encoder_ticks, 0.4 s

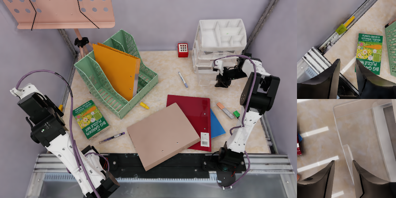R joints -16 124 95 -55 -44 -89, 441 -337 57, 27 65 -71, 95 -30 9, 37. L joints 43 41 67 -61 -2 -1, 139 440 288, 58 57 -58, 70 -71 0, 30. Camera -169 13 937, 50 4 -87, 1 -100 -4
1864,3457,3126,1423,1544,1040,37,2535,2517,2807,1352,2030,2034,30

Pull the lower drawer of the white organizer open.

1847,3387,3035,1445,1541,1035,36,2535,2517,2807,1352,2030,2034,30
